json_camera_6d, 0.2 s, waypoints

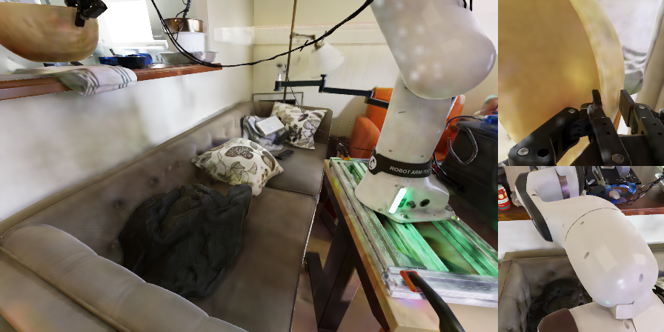R -475 -406 546, -63 57 54, 73 66 16, 25. Camera 681, 0 -87 -50
{"arm": {"position": [-0.475, -0.406, 0.546], "rotation": [0.264, -0.495, 0.828, 0.734, 0.660, 0.160], "gripper": 0.025}}

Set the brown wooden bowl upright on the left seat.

{"arm": {"position": [-0.477, -0.412, 0.537], "rotation": [0.256, -0.477, 0.841, 0.725, 0.670, 0.159], "gripper": 0.000}}
